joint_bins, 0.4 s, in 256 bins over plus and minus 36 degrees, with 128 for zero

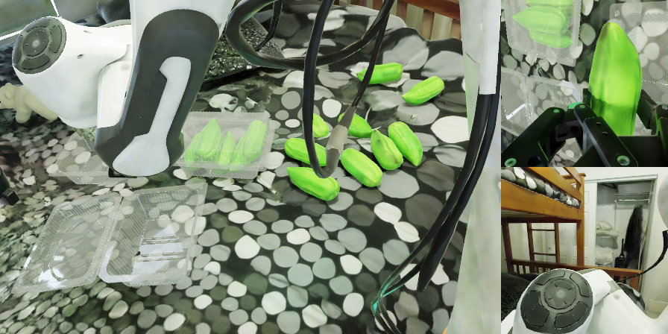R joints 81 14 -21 -128 -45 152 7, 338 500 205, 48 5 -88, -88 -3 -48, 47. Camera -250 176 724, 72 16 -67, 13 -99 -10

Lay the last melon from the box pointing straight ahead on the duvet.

125 128 131 128 128 128 128 18
